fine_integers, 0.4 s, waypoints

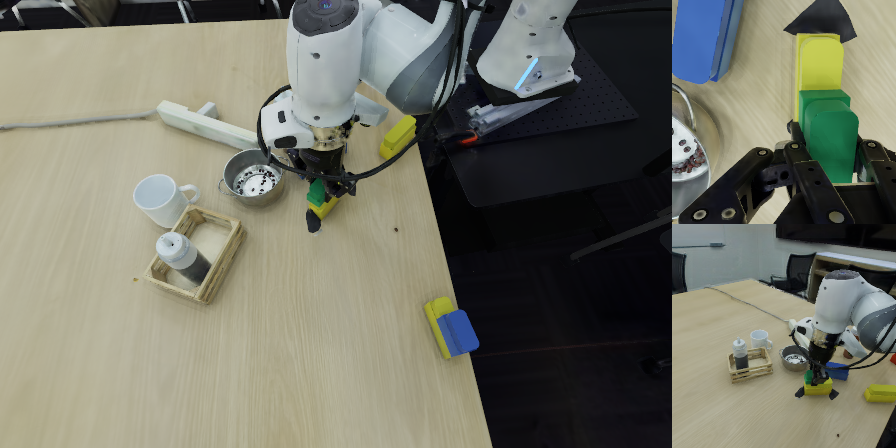R 500 247 72, 4 0 -100, -69 73 -3, 32. Camera 548 592 621, -10 -44 -89, -98 21 1
49951,24716,7193,-11485,28881,-221,3153

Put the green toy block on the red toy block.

49502,24613,7854,-11512,29081,-187,0
